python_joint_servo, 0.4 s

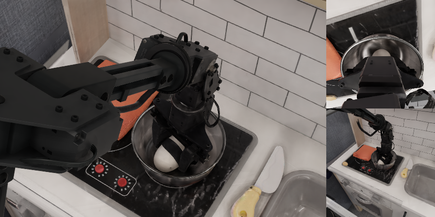R joints -1 30 8 2 61 12, 336 6 22, -18 4 -98, -25 -97 1, 43. Camera 43 -174 616, 47 32 -82, 56 -83 0
arm.servo_j([-0.010, 0.520, 0.146, 0.035, 1.069, 0.215])
arm.gripper.move(0.043)

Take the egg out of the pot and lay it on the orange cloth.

arm.servo_j([-0.018, 0.521, 0.158, 0.046, 1.064, 0.216])
arm.gripper.move(0.000)
